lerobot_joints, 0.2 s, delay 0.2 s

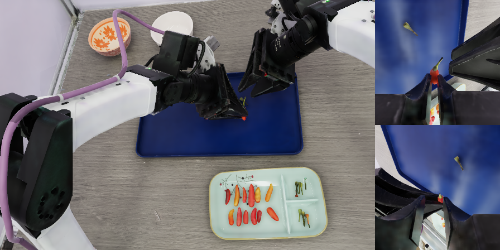R joints 28 132 111 -42 -32 38, 401 36 90, 8 66 -75, 0 -75 -66, 27. L joints -22 108 66 -12 26 -39, 361 57 63, 32 -61 -72, 1 -76 65, 9. Camera 0 0 704, 44 22 -87, 10 -97 -20
{"right_j1.pos": 28.2, "right_j2.pos": 132.1, "right_j3.pos": 111.0, "right_j4.pos": -42.3, "right_j5.pos": -32.2, "right_j6.pos": 37.8, "right_grip.pos": 31, "left_j1.pos": -21.8, "left_j2.pos": 107.6, "left_j3.pos": 65.7, "left_j4.pos": -11.9, "left_j5.pos": 26.5, "left_j6.pos": -38.6, "left_grip.pos": 10}

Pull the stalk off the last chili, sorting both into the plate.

{"right_j1.pos": 29.4, "right_j2.pos": 134.2, "right_j3.pos": 109.7, "right_j4.pos": -40.2, "right_j5.pos": -31.7, "right_j6.pos": 38.9, "right_grip.pos": 32, "left_j1.pos": -21.8, "left_j2.pos": 107.6, "left_j3.pos": 65.7, "left_j4.pos": -11.9, "left_j5.pos": 26.5, "left_j6.pos": -38.6, "left_grip.pos": 8}
